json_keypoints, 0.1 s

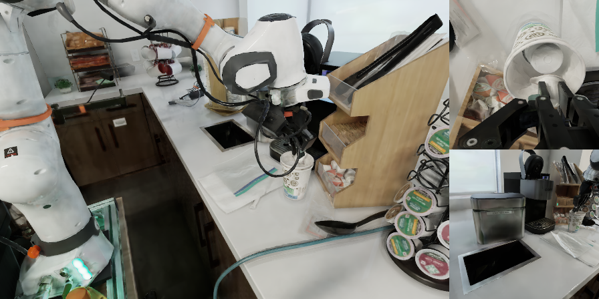R 598 -119 139, 26 2 -96, 0 100 2, 18. Camera 201 -553 482, 33 80 -49, 90 -43 -8
{"arm": {"points": [566.3, -121.0, 254.8, 597.9, -137.5, 138.7, 597.7, -99.8, 139.4]}}

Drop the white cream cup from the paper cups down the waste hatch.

{"arm": {"points": [569.3, -123.5, 290.3, 599.9, -133.7, 174.2, 600.2, -113.4, 174.3]}}
